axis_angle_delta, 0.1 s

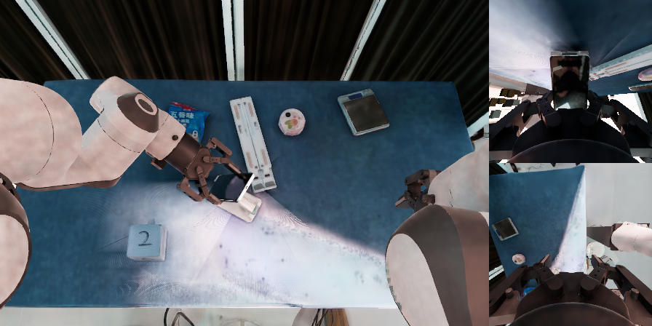R 329 -247 312, -1 0 -100, -100 0 1, 85. L 462 50 86, -35 -74 -57, 90 -43 0, 73. Camera 208 -5 843, 38 2 -92, 7 -100 1

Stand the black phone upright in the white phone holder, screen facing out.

left position: 0.0 0.0 -0.1; rotation: 0.99 0.02 0.16 0.6; gripper: 3.3
